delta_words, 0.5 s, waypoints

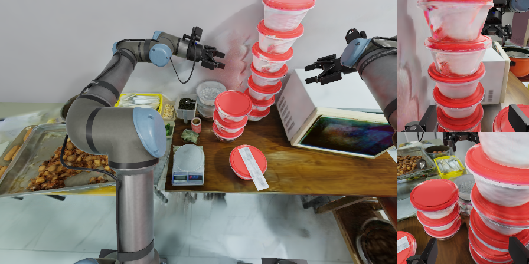R 428 392 583, -79 55 28, 34 0 94, 88. L 113 394 706, 96 26 -9, -9 0 -100, 88. Camera 767, -2 80 61, 100 2 0

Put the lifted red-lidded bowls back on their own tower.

R right 10 up 13 away 62 ccw 1 tipright 1 L right 64 up 17 away 11 ccw 1 tipright 2
